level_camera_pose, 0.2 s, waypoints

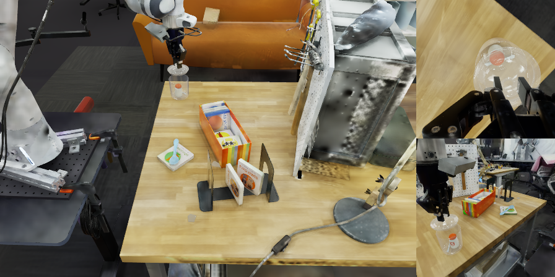R -133 561 1111, 0 100 0, -55 0 83, 26. Camera 724, 0 67 74, 100 0 0
R467640528500600500445500583026

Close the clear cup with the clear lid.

R466641527500600500445500583000
